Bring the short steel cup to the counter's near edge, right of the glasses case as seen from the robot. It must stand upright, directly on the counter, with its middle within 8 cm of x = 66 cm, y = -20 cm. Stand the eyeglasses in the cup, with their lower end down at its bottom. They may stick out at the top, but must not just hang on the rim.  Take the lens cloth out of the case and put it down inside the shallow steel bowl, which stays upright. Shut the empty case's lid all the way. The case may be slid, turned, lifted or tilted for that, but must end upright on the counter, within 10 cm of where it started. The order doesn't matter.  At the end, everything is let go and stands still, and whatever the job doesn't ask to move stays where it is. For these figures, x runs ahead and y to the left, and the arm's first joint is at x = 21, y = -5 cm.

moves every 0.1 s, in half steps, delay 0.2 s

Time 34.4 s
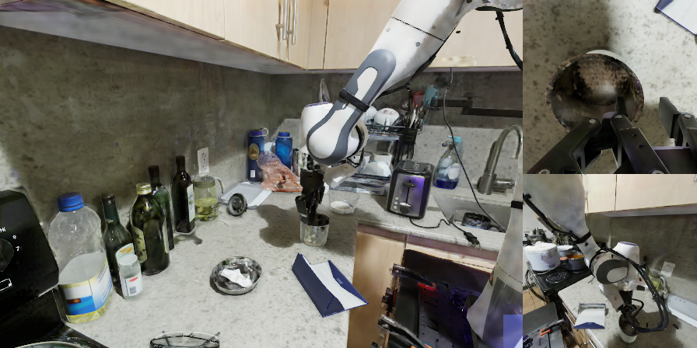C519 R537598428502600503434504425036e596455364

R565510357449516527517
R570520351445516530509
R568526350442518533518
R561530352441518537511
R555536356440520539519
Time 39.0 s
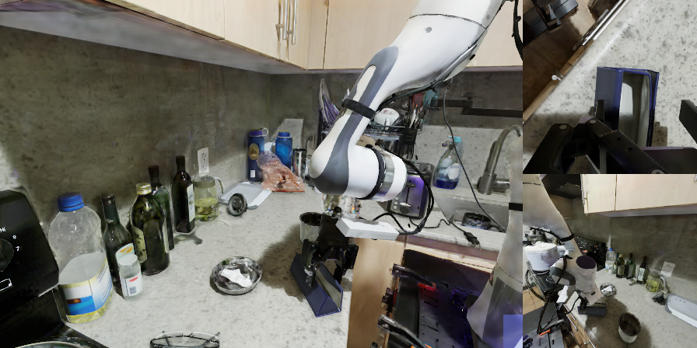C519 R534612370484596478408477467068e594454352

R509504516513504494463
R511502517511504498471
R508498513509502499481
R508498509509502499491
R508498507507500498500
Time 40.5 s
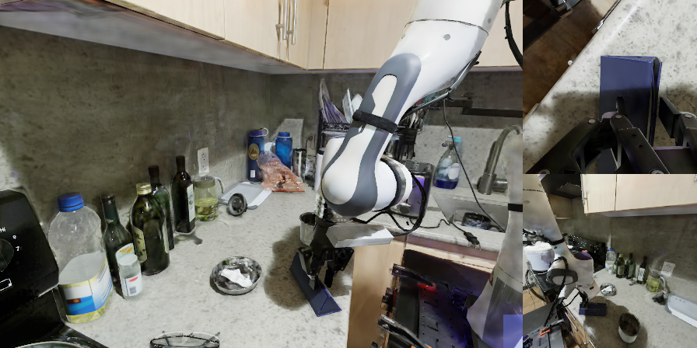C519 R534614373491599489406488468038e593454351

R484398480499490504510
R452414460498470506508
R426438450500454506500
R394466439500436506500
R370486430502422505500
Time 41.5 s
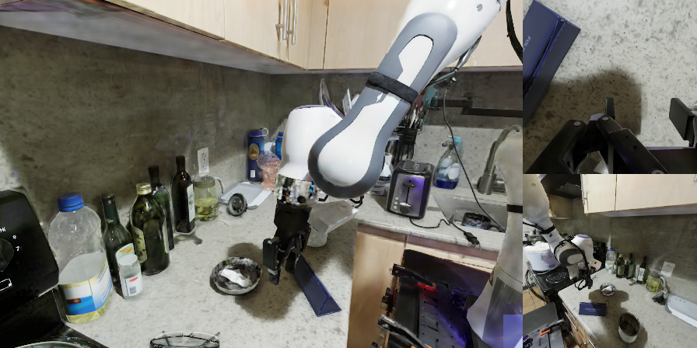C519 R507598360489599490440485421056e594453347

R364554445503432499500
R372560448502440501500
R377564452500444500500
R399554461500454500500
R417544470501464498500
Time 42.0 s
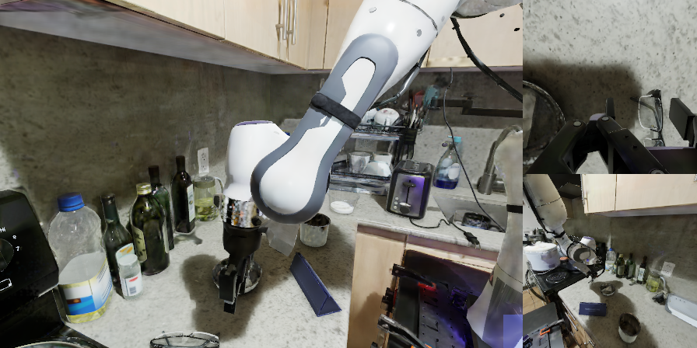C519 R484605350490599489479488403056e576462347

R445526481499476497500
R466510488499486497500
R480500491499492497500
R488494492499494497500
R492494491499494497500
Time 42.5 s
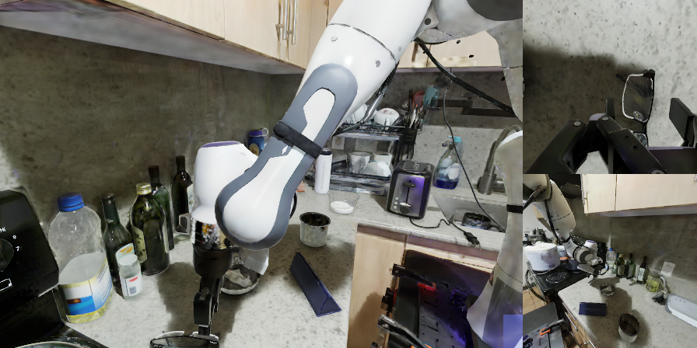C519 R473613346492599489494488401056e565471347

R494494492499494497500
R494496494
R497498497
hold
hold
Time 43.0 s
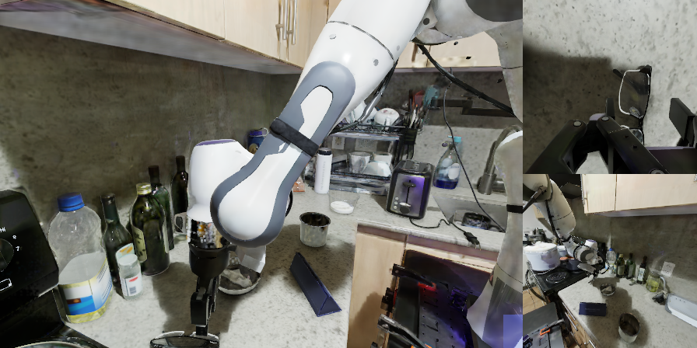C519 R472612345493599488497488401056e565471347

hold
hold
hold
hold
hold
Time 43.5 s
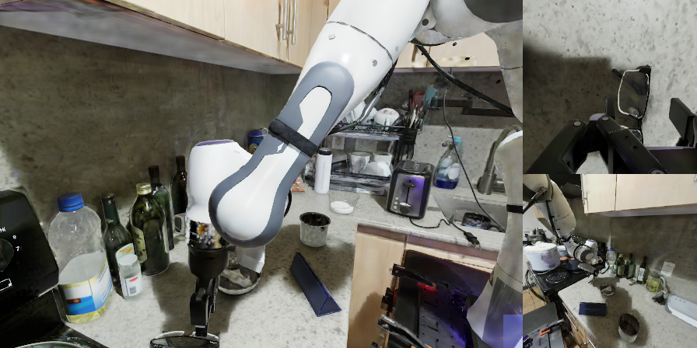C519 R472612345493599488497488401056e564472347

R500516500500498500500
R499532497500496500500
R499534497
R494538498
R492534499501498504500
R490532499
R490528499501498504500
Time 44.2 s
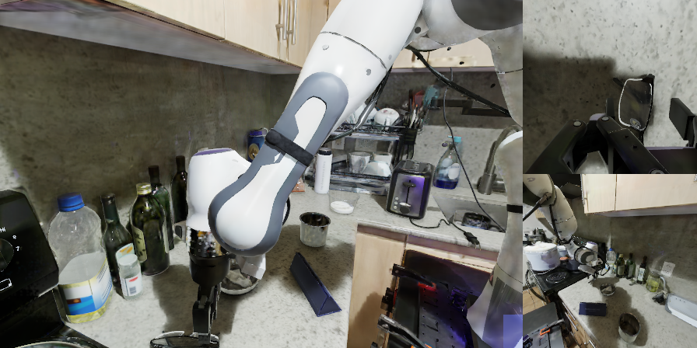C519 R473617344495599488499488401056e562474348

R489520501
R487518500
R487516500
R490520499
R490520499
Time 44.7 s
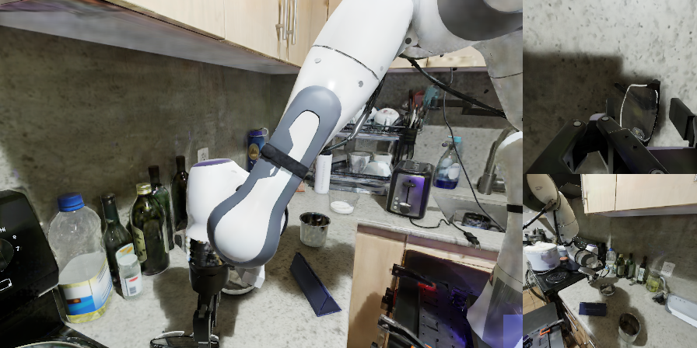C519 R473621344496599487500487401056e560476348

R491516501
R491510501
R491506501
R491502501
R491502501
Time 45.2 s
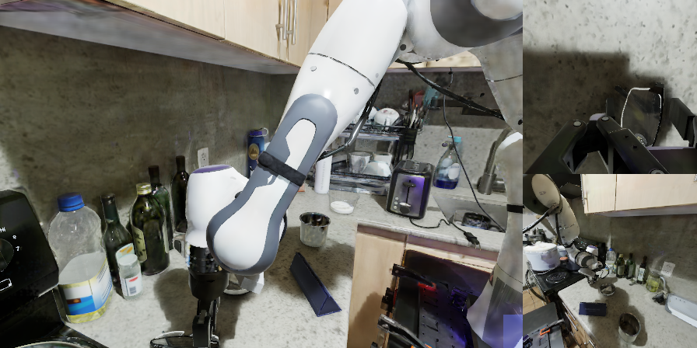C519 R472623344496599487500487401056e558478348

R496502501
hold
hold
hold
hold
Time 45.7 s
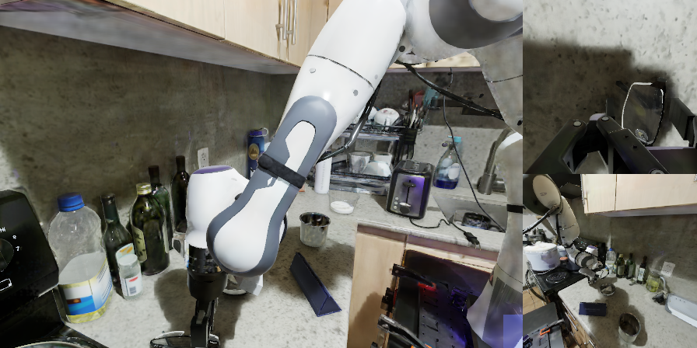C519 R471624344494599488500488401056e558478348

R502502501500500500460
R504502501500500500460
R504502499500500500460
R508504496501500498460
R508504494499500497468
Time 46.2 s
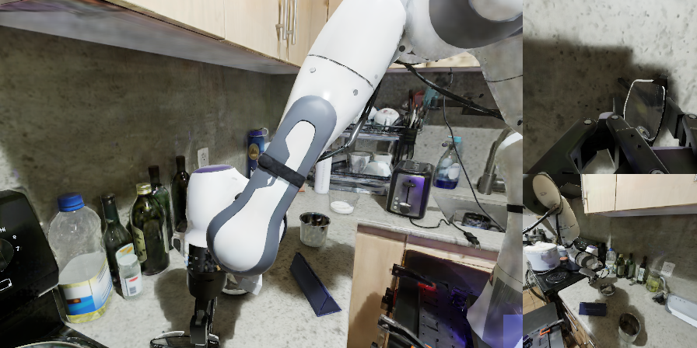C519 R470623344493599488500488401037e558478349

R508504496499500497469
R508504496501500498469
R508504496
R508504496
R508504496
R508504496
R515478505
R523452514
R535412527
R543374540
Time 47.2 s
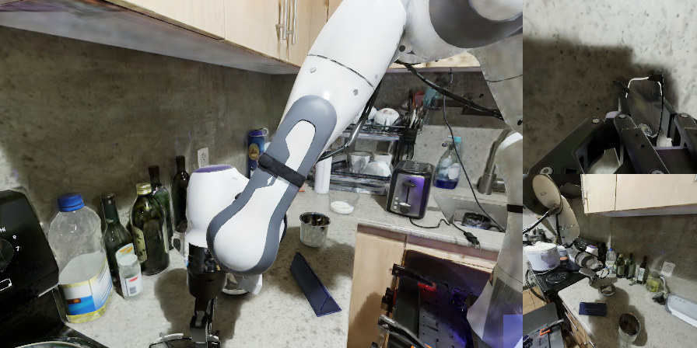C519 R471623344493599488500488401031e559477349

R555350555498502495490
R567344565497504490490
R589358585493512483490
R608376600491516476490
R623404611488522468490
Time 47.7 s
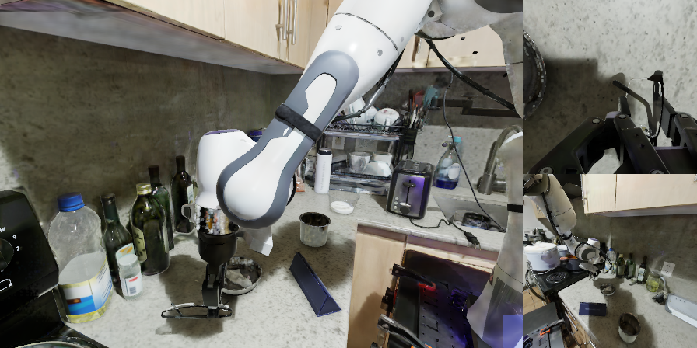C519 R477606351496599487498487401031e569468351

R629424618485526463490
R629438618484530461490
R623444618483530458490
R616444618483530458490
R609444620484530459490
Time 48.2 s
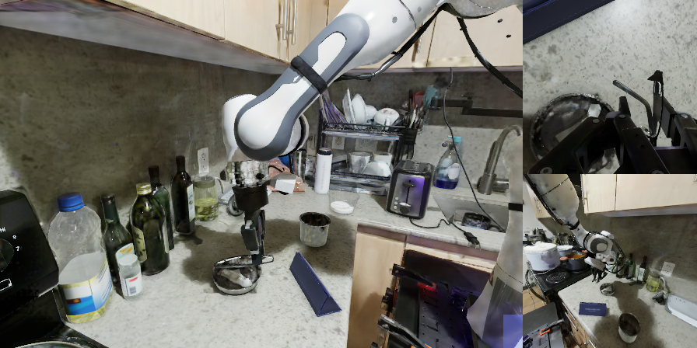C519 R500594373516596478480482404031e581460356

R606444623485528457490
R605448627486530455490
R602452628486530455490
R600454629486532453490
R599456631486532453490
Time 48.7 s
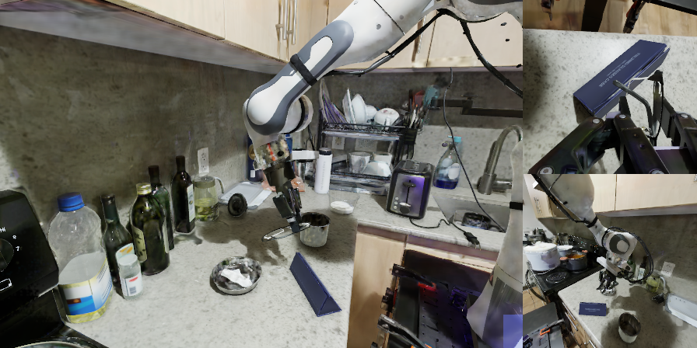C519 R525586395536586463457480412031e583461364

R598454633487532451490
R590456626488530454490
R583458621490528456490
R558464596493522464490
R539468577495516471490
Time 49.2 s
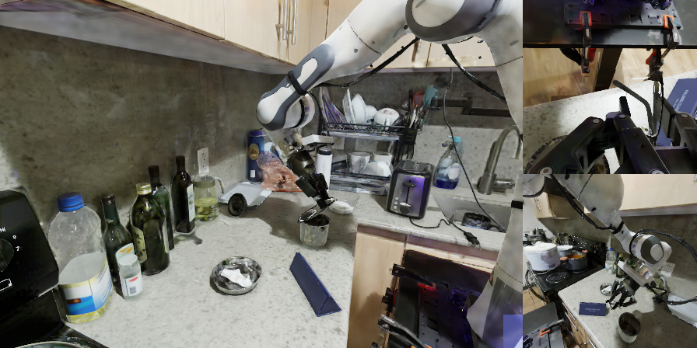C519 R548581417548569446437485424031e579469377

R513472549499510478490
R498474531501504485490
R490474518503502491490
R491472514504502493490
R492472512504502493490
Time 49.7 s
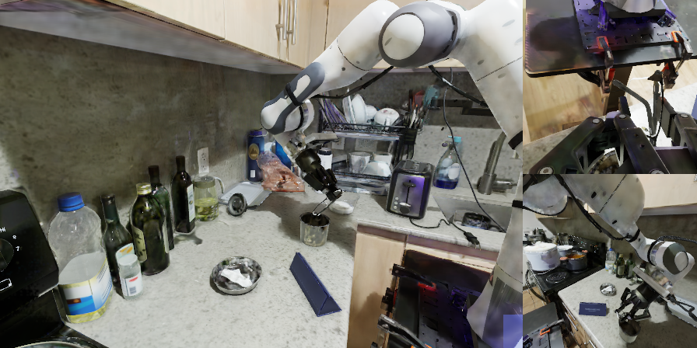C519 R555580427552560439429490430031e576477385

R494472511504502493490
R494478511
R496486507
R499496504
hold
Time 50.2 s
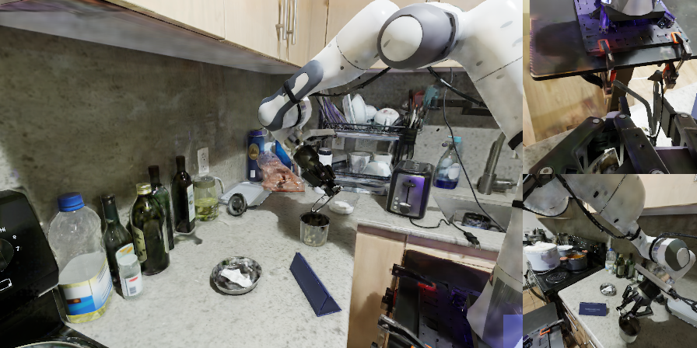C519 R554576429553560440429493430031e575478385

R502504501
hold
hold
hold
hold
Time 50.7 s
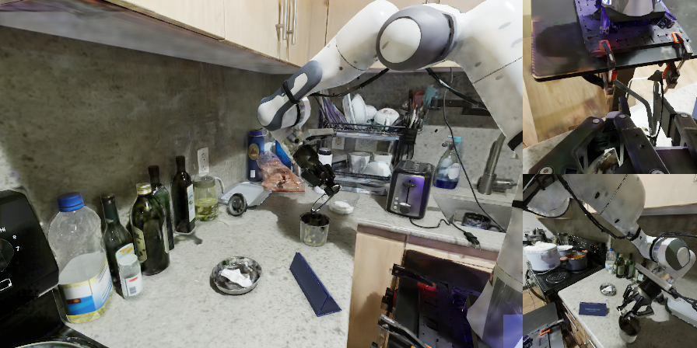C519 R554576429554559440428494430031e574478386

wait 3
R498522499
R497546503
R492574506
R486598510
R481608513
R475612512
R473596512498502506490
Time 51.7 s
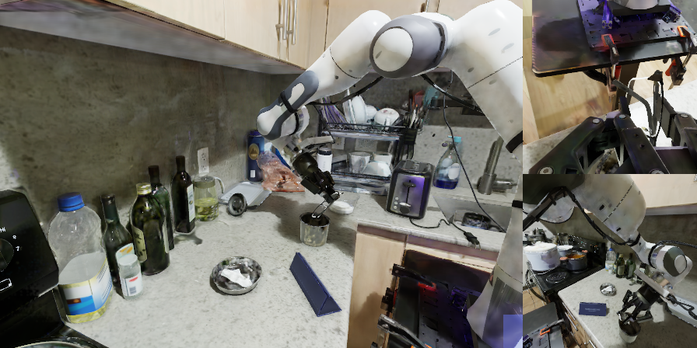C519 R555585430555558440429496430031e572482387

R473580510499502508490
R475564511499504508490
R478552509499504510490
R481536506499504510521
R484526505499504510521
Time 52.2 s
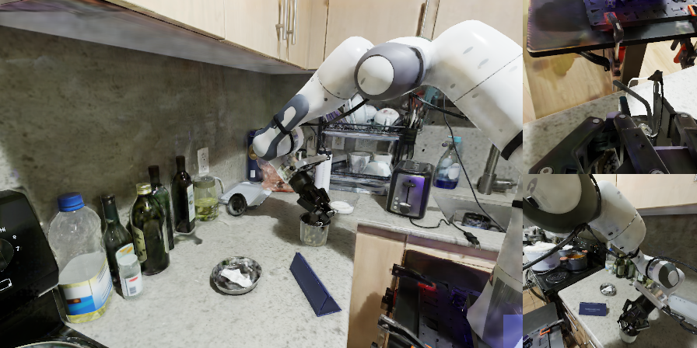C519 R553599431557557441430497429031e567491391

R486518504499504510521
R487516502499504510513
R487516500499504510500
R487516500499504510500
R479494512497504508500
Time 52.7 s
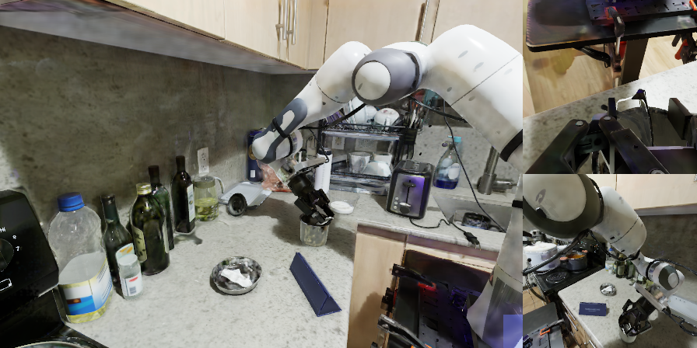C519 R552601432557558441430497429052e567493392

R473472523
R468446531499502502508
R468426531498500499508
R473418524498500499523
R479418518496500499517
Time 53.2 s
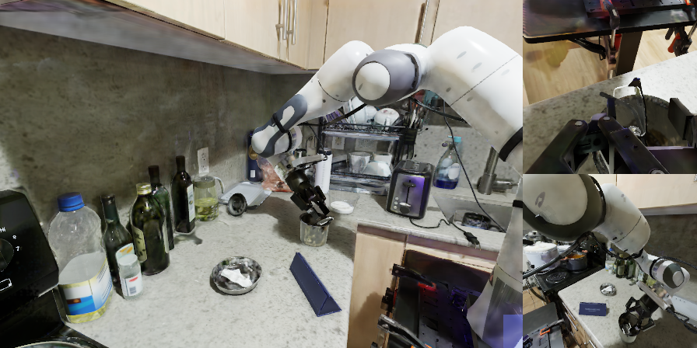C519 R549598435553560440428494430057e568494393

R488426511497500497525
R494432506497500497515
R499452502499500497511
R503468497499500497505
R504478493
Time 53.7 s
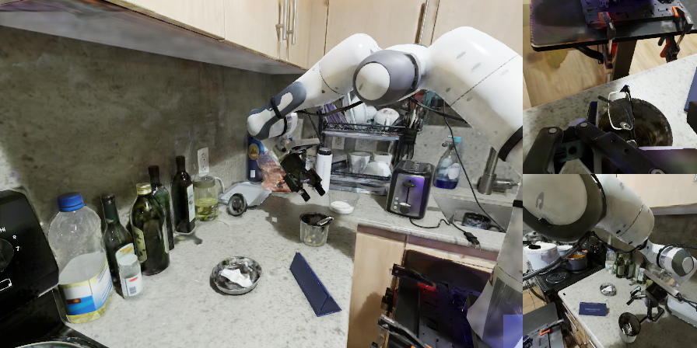C519 R544586439552561440428493431086e569494394

R507482492
R507484492
R507484492
R504486495
R503488497
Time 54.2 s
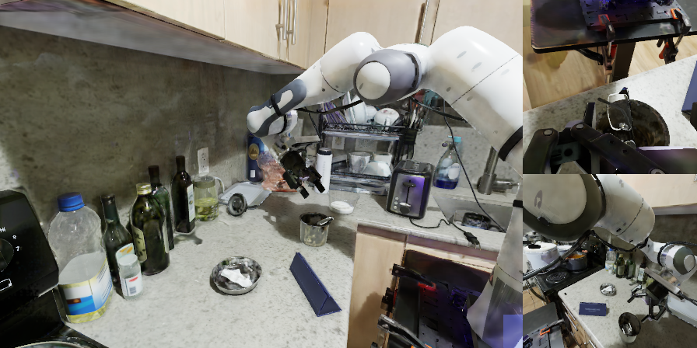C519 R544584439552560440428493431088e569493394

R503492499
R503496499
hold
hold
hold
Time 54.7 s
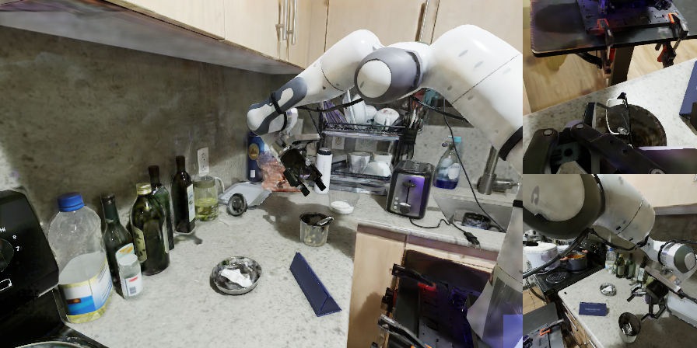C519 R545582439552560439428492431088e569493394

hold
hold
hold
hold
hold
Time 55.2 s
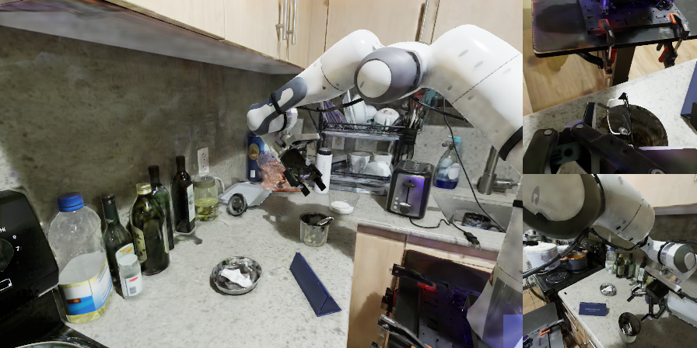C519 R545582439553560440428493430088e569492394

hold
hold
hold
hold
hold
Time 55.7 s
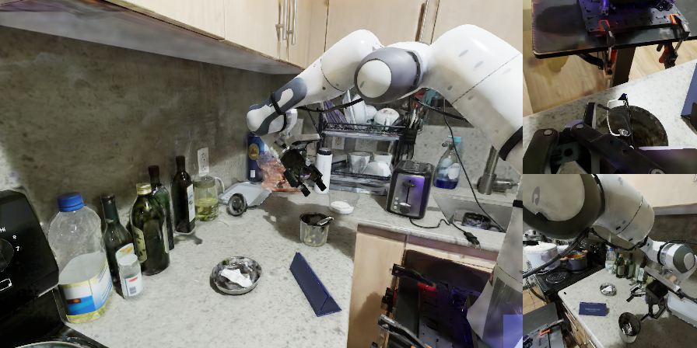C519 R545582438553559440428493431088e569492394

hold
hold
hold
hold
hold
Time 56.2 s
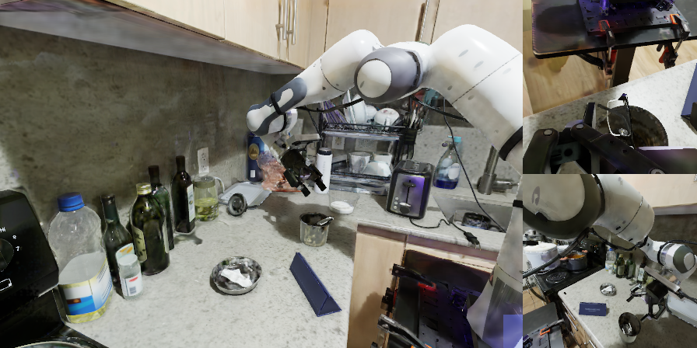C519 R545582438553559440428493431088e569492394

done
